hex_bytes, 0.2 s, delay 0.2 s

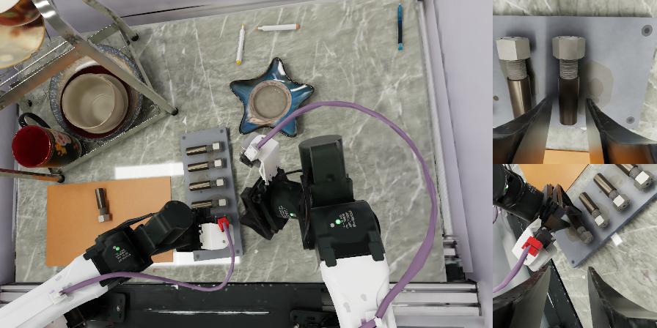R -72 526 -29, -84 53 8, 43 58 69, 43. L -200 669 -79, 49 87 7, 14 0 -99, 38. Camera 707, -14 98 10, 99 14 0

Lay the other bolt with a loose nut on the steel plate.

80080080080080080080A79D7A66CA8CD8356F87DA
